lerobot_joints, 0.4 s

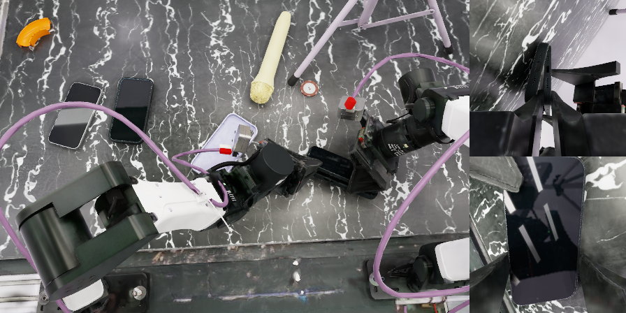R joints 3 90 45 -46 -42 -52, 203 -204 34, -6 66 -75, 80 -41 -43, 75. L joints -62 108 46 25 -10 -110, 220 -119 49, 52 -62 -58, 54 -29 79, 8. Camera -5 35 798, 32 -1 -95, -5 -100 -1
{"right_j1.pos": 3.4, "right_j2.pos": 90.4, "right_j3.pos": 44.9, "right_j4.pos": -45.7, "right_j5.pos": -42.0, "right_j6.pos": -52.0, "right_grip.pos": 83, "left_j1.pos": -62.1, "left_j2.pos": 107.7, "left_j3.pos": 46.5, "left_j4.pos": 25.1, "left_j5.pos": -9.9, "left_j6.pos": -110.0, "left_grip.pos": 9}

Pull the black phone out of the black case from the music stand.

{"right_j1.pos": 3.5, "right_j2.pos": 90.6, "right_j3.pos": 44.3, "right_j4.pos": -44.8, "right_j5.pos": -41.9, "right_j6.pos": -51.3, "right_grip.pos": 39, "left_j1.pos": -61.5, "left_j2.pos": 105.8, "left_j3.pos": 47.0, "left_j4.pos": 27.2, "left_j5.pos": -8.9, "left_j6.pos": -110.3, "left_grip.pos": 0}
